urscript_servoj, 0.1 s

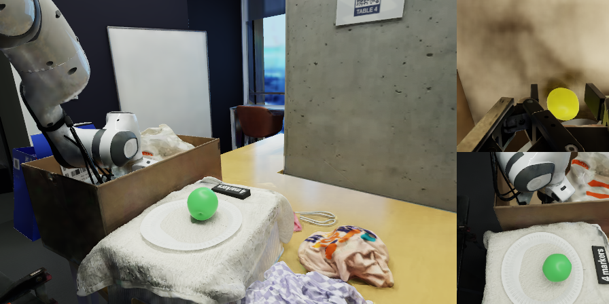R joints 11 58 10 -88 -12 145 34, 642 244 48, -1 3 -100, 12 99 3, 54. Camera 173 -404 481, 81 52 -27, 53 -85 -4
servoj([0.1994, 1.0163, 0.1723, -1.5273, -0.2144, 2.5260, 0.5890])
rq_move(98)

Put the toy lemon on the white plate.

servoj([0.2117, 1.0839, 0.1629, -1.4495, -0.2207, 2.5416, 0.5882])
rq_move(99)
